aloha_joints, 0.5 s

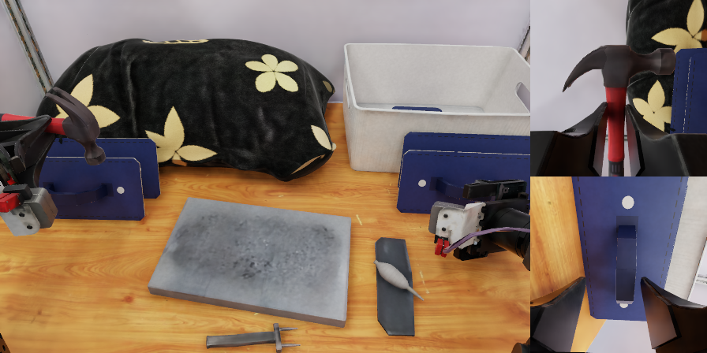R joints -22 81 11 39 -38 -102, 325 -353 64, 86 32 -41, 43 0 90, 65. L joints 31 47 14 32 72 90, 283 298 237, 75 -66 -1, -2 -1 -100, 22. Camera -155 -23 549, 75 4 -67, 3 -100 -2
[0.541, 0.825, 0.252, 0.551, 1.262, 1.578, 0.25, -0.383, 1.406, 0.187, 0.682, -0.661, -1.781, 0.73]

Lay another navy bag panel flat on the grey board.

[0.541, 0.825, 0.252, 0.551, 1.262, 1.578, 0.00, -0.363, 1.454, 0.214, 0.762, -0.630, -1.750, 0.74]
